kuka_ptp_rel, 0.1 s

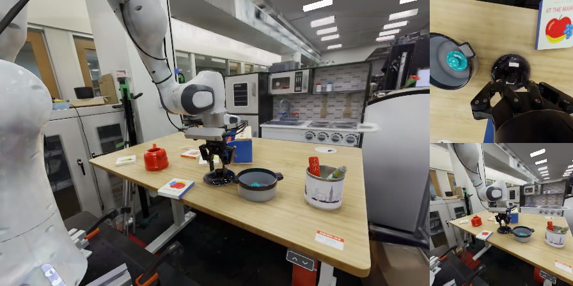R joints 14 18 -20 -136 13 154 -23, 503 -69 36, 0 0 -100, -8 100 0, 53. Camera -24 -431 331, 79 55 -28, 55 -83 -8

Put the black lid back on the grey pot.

PTP_REL {A1 -0.06, A2 0.29, A3 0.08, A4 0.17, A5 0.09, A6 0.22, A7 -0.05}
GRIP(48.5)
